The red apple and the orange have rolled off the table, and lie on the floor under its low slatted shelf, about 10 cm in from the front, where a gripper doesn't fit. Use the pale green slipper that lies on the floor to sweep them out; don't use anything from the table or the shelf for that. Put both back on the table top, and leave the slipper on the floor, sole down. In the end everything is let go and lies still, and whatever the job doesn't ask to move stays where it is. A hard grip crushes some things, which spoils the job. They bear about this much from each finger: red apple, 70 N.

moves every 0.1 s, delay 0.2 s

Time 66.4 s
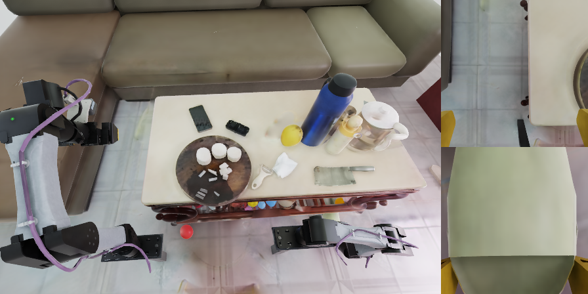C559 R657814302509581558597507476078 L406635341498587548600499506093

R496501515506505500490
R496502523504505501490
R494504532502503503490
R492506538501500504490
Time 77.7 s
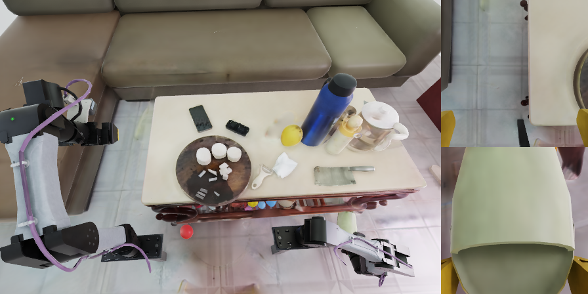C559 R672807296520555581597499476077 L406635341498587548600499506093

R440516493490499505490
R438506493492497504490
R446495491493496501490
R463486489496494497490
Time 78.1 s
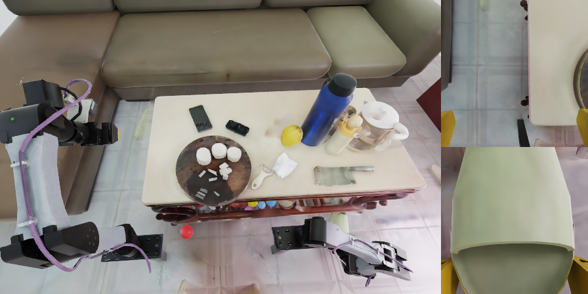C559 R663811294523559578596500472077 L406635341498587548600499506093

R474482490497494495490
R480484494498493495490
R478486500499493498490
R475491506500493501490
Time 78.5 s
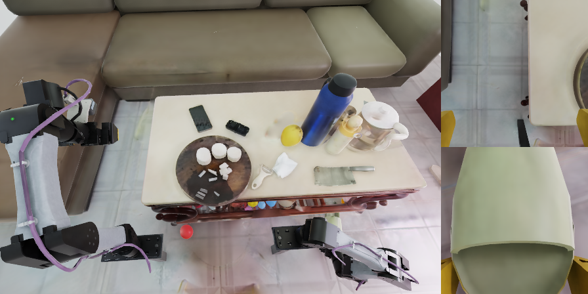C559 R652810290524561576595500470077 L406635341498587548600499506093

R475493508501493502490
R477494508501494502490
R478494508501494503490
R478494508501495503490
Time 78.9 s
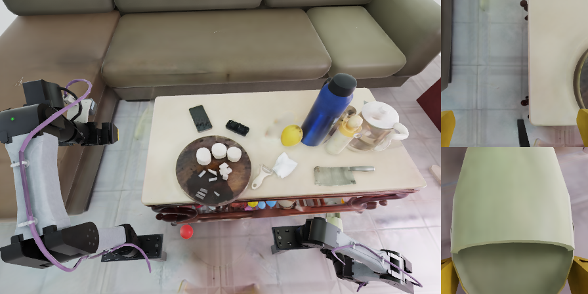C559 R652807289525561575596495471077 L406635341498587548600499506093

R478494507501495503490
R481495507501495503490
R486497504501496503490
R491498503501497503490
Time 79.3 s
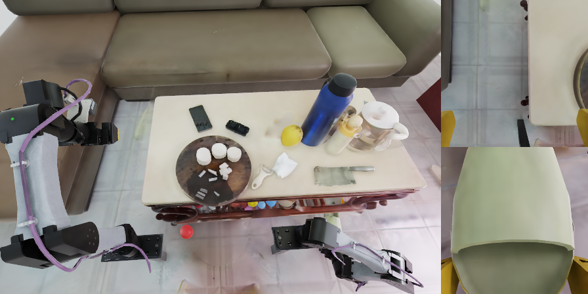C559 R650807289524561576596495473077 L406635341498587548600499506093

R493499502501499503490
R494500502
R496500501
R497501501
